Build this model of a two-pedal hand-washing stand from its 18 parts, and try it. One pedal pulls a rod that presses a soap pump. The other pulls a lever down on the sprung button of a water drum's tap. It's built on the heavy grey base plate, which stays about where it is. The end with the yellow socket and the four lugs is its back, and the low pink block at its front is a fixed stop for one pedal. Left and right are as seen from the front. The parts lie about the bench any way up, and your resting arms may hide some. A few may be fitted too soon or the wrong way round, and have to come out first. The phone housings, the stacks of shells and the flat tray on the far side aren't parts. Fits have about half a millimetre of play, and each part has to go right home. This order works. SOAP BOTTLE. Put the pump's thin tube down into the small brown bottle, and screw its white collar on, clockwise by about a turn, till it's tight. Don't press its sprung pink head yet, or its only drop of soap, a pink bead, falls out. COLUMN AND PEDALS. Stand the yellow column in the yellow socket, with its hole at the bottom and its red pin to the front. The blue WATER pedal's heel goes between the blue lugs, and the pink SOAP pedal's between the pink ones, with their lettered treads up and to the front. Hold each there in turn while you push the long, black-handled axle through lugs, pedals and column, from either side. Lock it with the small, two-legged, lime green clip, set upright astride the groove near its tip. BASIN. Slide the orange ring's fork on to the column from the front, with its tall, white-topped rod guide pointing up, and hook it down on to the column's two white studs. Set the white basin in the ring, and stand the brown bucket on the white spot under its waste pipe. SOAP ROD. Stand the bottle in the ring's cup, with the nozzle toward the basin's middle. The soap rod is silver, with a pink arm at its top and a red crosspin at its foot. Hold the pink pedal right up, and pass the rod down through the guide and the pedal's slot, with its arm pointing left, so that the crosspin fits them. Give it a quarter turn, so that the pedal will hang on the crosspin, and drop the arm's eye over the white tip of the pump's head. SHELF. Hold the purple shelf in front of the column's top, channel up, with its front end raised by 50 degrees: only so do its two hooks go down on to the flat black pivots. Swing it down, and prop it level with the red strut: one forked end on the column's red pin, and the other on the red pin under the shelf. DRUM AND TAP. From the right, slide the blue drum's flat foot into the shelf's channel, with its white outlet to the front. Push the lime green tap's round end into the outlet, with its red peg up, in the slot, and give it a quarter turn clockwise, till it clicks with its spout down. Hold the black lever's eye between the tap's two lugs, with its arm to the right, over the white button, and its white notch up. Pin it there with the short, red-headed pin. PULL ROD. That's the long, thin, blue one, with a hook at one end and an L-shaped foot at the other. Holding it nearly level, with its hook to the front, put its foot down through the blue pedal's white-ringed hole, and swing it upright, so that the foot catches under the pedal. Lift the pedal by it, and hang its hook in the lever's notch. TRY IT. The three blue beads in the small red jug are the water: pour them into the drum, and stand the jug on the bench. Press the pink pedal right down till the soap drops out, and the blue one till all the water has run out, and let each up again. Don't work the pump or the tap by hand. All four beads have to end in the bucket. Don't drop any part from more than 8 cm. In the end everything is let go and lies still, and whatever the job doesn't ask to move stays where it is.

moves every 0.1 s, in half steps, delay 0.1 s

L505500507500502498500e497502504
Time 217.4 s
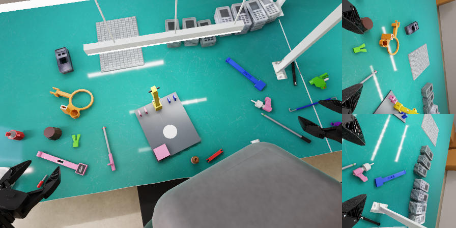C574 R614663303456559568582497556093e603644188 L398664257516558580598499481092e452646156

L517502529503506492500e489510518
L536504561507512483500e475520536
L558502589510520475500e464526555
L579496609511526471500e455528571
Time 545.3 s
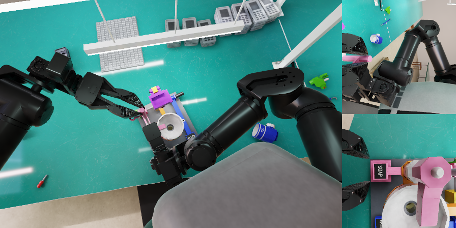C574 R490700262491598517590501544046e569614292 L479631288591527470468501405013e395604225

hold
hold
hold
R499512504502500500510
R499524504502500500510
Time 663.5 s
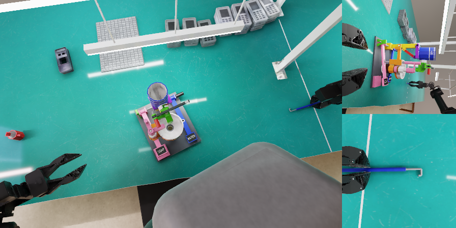C574 R662715322500600499470501595007e638611256 L421680258582523553554500416036e394606180

R500476500
R502470500
R500472498
R500472498
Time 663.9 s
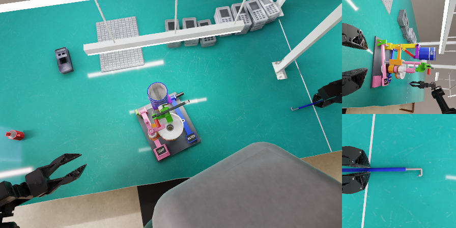C574 R662711322500600499470501595007e640608254 L421680258582523553554500416036e394606180

R500472500
R500484500
R500494500
hold
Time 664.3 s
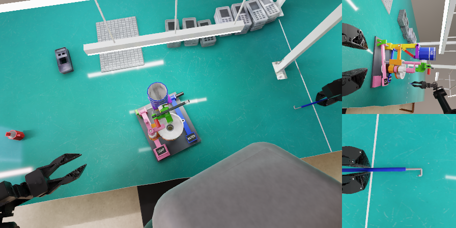C574 R662707322500600499470501595007e642605253 L421680258582523553554500416036e394606180

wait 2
R467504504498486502494e497502504
R386512513493446503494e486512520
R303510523489402502494e473522538
R274496530492380497494e462522554
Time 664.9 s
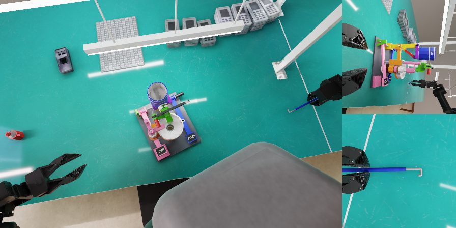C574 R648708323501600494446506584007e640606255 L421680258582523553554500416036e394606180

R313476535500388490494e464510555
R386474527502424490494e473502540
R455484515503468496494e486500520
R493494507502494498494
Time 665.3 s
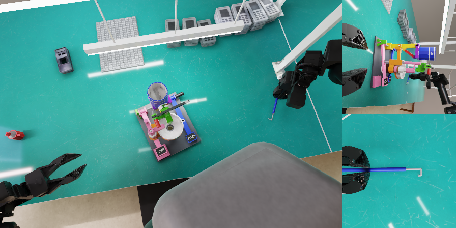C574 R617705327510599495407511534007e634609264 L421680258582523553554500416036e394606180

hold
hold
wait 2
R457512505501486504494e486514510
R376530511504464515494e463536526
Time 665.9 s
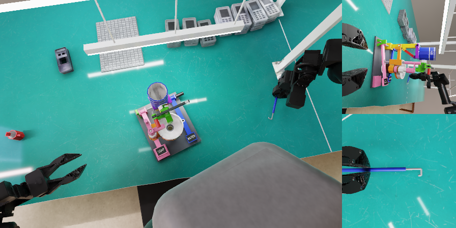C574 R616705328511599497406511532007e633609264 L421680258582523553554500416036e394606180

R348532508503458521494e456540529
R414512503502478513494e475522516
R485500504
hold
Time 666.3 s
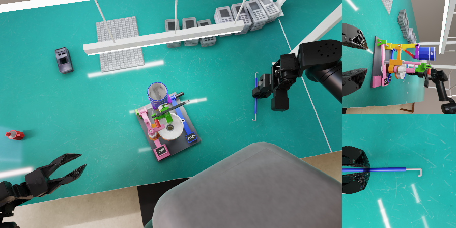C574 R596710329502600500401502512007e628615268 L421680258582523553554500416036e394606180

hold
hold
R500504500
R500510500498500498494
R498512500
